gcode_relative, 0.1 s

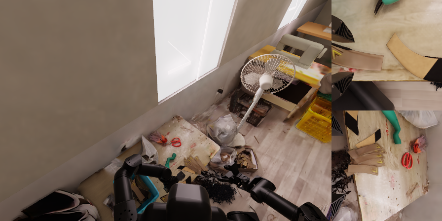R 410 -295 234, 57 47 -67, 64 -77 0, 88. L 284 56 66, 0 -1 -100, -72 -70 0, 51. Camera -62 69 1410, 66 4 -75, 6 -100 0

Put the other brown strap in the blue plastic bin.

T1 G91 G1 X0.0 Y0.0 Z0.0 A0.0 B0.0 C0.0 S87.6
T2 G91 G1 X0.1 Y-0.2 Z-2.4 A-0.1 B0.3 C-0.5 S51.3
